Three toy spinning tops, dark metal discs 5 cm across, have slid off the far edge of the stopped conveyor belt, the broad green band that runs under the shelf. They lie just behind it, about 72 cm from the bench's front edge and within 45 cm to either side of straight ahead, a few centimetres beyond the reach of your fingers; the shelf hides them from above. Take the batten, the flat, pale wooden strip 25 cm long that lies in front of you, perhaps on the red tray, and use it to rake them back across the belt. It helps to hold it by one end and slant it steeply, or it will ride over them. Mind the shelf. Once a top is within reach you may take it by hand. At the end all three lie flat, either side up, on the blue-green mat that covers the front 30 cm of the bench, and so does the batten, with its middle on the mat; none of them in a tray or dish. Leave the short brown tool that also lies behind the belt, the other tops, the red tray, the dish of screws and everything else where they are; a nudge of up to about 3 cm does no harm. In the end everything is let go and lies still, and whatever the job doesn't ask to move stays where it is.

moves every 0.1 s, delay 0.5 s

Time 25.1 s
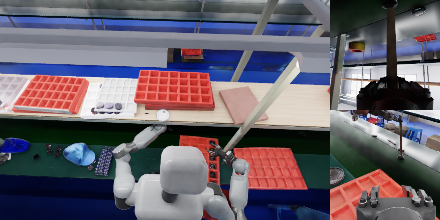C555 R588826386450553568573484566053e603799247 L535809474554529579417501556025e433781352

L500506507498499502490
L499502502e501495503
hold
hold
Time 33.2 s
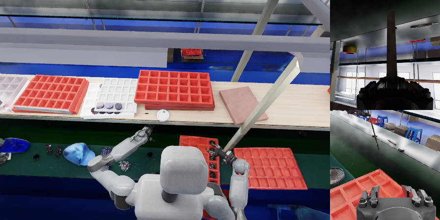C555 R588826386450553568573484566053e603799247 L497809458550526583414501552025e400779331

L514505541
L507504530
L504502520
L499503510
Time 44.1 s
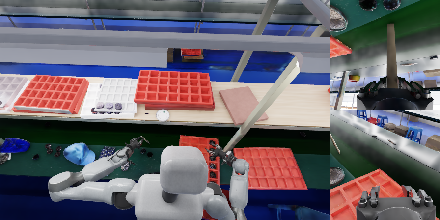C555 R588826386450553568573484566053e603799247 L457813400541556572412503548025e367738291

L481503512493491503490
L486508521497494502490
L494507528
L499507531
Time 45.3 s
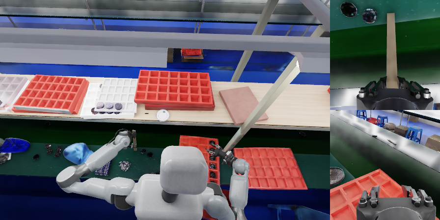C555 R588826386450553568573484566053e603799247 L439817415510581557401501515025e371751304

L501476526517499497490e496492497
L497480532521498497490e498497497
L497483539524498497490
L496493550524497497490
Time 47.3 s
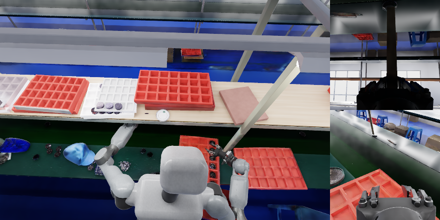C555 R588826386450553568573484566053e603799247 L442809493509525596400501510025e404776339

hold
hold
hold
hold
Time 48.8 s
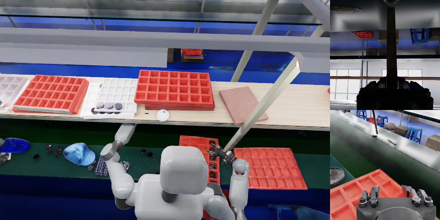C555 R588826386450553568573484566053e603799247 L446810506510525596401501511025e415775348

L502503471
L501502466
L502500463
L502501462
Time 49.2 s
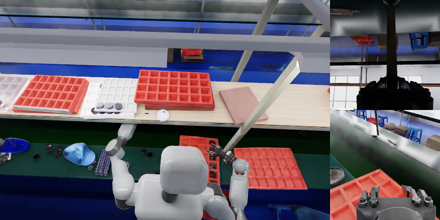C555 R588826386450553568573484566053e603799247 L445812509509530595400500509025e419773351

L502501462
L502500459
L501500456
L501501454499501499490
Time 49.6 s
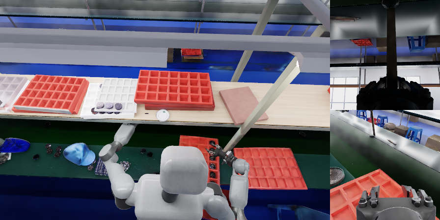C555 R588826386450553568573484566053e603799247 L443813496508531595400499509025e408776342

L500500453498501499490
L499499453497501499490
L499498454497501500490
L500498454496501500490
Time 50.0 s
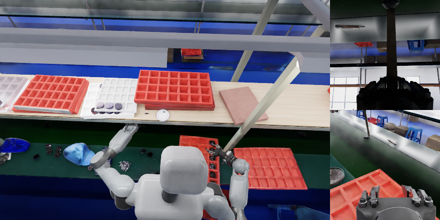C555 R588826386450553568573484566053e603799247 L442813480508531595400499509025e396776331

L500499454495501500490
L499498457495501500490e482487472
L499498459495501500490e484486474
L499498460495501500490
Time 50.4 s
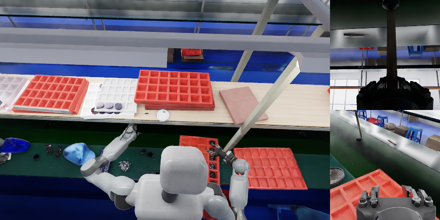C555 R588826386450553568573484566053e603799247 L440813461508534594400500509025e386773318

L499498461494501501490
L499499460494500501490
L499499460494500500490
L500500458494501500490
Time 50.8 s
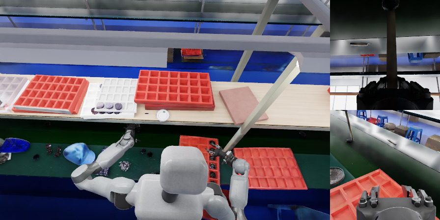C555 R588826386450553568573484566053e603799247 L439813444508540591400500509025e378766308

L498499458494501500490
L498500456495501500490
L498500455497500501490
L499503454497500500490
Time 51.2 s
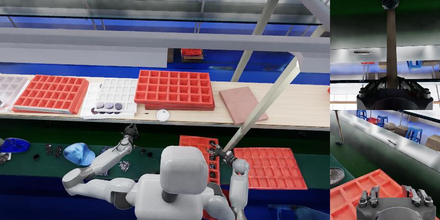C555 R588826386450553568573484566053e603799247 L437813428508548587400500509025e372756299

L500503456497501500490
L498503461
L499502465
L499502474498500500490
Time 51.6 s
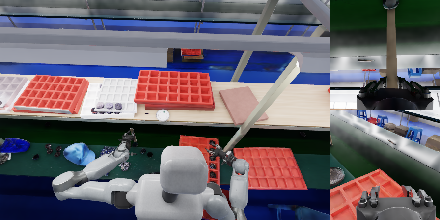C555 R588826386450553568573484566053e603799247 L435812411507553585400500509025e368743292

L499502482
L500501491
L500502496
hold
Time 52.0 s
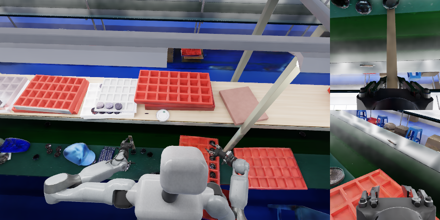C555 R588826386450553568573484566053e603799247 L434812396508554584400500509025e366731288

hold
hold
hold
hold
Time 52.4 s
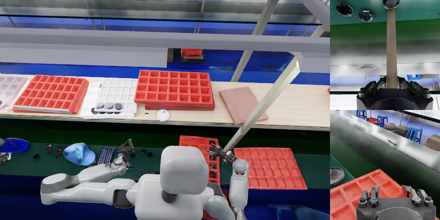C555 R588826386450553568573484566053e603799247 L433812392508555583400500509025e366726287

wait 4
L500497502
L501495505
L505487510499500496490
L509482512497500492490
L517481510494498483490
L524486506491496475490
L528501500486494470490
L529516494481493466490
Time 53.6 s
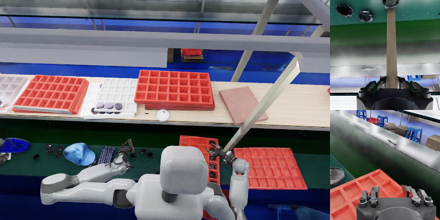C555 R588826386450553568573484566053e603799247 L434812393509557581400503509025e366725286

L526535488476490467490
L520549484472488470490
L516554478469487473490
L509554476467486478490
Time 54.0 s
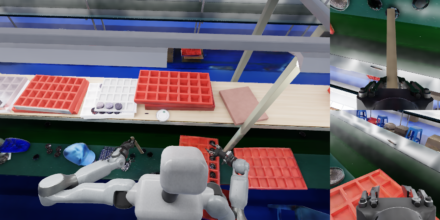C555 R588826386450553568573484566053e603799247 L444809393526564572407537500025e366725286

L501550471463482482490
L494546467459479486490
L485540468459477492490
L480535472461476497490e506530504
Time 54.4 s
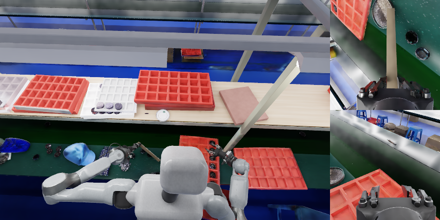C555 R588826386450553568573484566053e603799247 L455827385549572550437568463025e366733288

L477532480468479501490e506530503
L477532484474481503490
L482531491483487503490
L490529497491493502490
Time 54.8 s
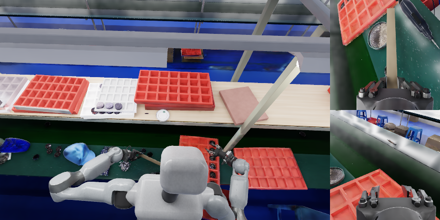C555 R588826386450553568573484566053e603799247 L454847369555581518469540414025e368744292

L495524499496497501490
L497519502
L498512502
L499507501
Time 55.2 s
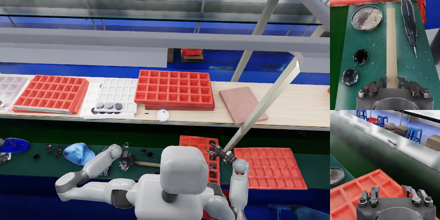C555 R588826386450553568573484566053e603799247 L446860361551586499492503400025e370754294

L500503501
hold
hold
hold
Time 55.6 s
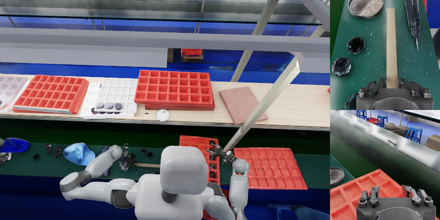C555 R588826386450553568573484566053e603799247 L445867360550586497495500400025e372759295

L500502501501499500529
L499502501500499500529
L499501499500500500525
L500500501500500500508
L499496501
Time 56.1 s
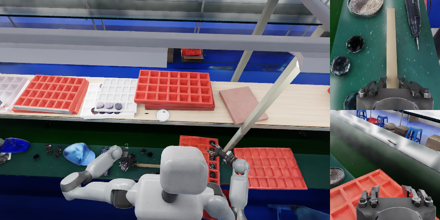C555 R588826386450553568573484566053e603799247 L445868360550586497495500400025e372759295

L499492501
L497480501
L497470501
L495460502
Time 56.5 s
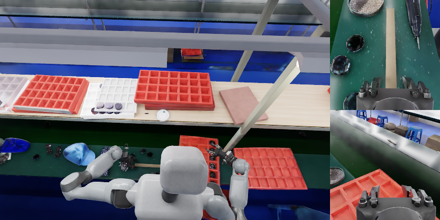C555 R588826386450553568573484566053e603799247 L445868360550586497495500400053e372759295

L496455501
L497452503
L498452502
L499464502
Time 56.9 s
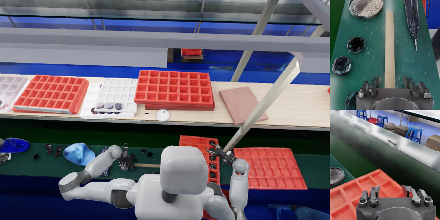C555 R588826386450553568573484566053e603799247 L443862360550587497496499400053e370754294

L499476501
L500489500
L500496501
hold
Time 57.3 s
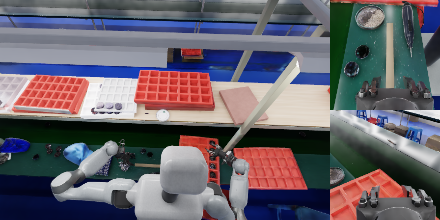C555 R588826386450553568573484566053e603799247 L442843360550586497496499400053e368744292

hold
hold
hold
hold
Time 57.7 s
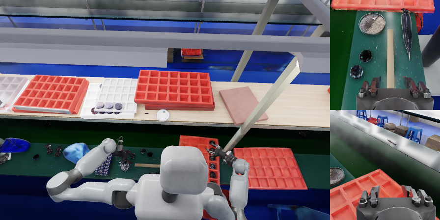C555 R588826386450553568573484566053e603799247 L441837361550587497495500400053e367739291

hold
hold
hold
hold
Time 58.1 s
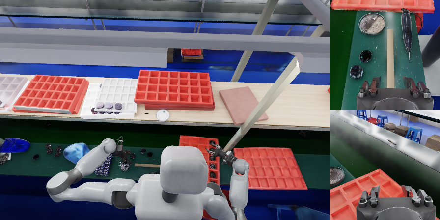C555 R588826386450553568573484566053e603799247 L441837361550587497495500400053e367739291

hold
hold
hold
hold
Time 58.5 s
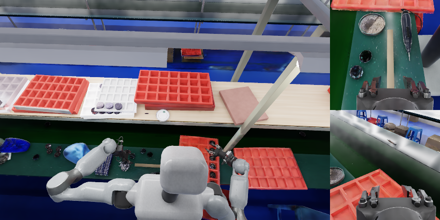C555 R588826386450553568573484566053e603799247 L441837361550586497495500400053e367739291

done
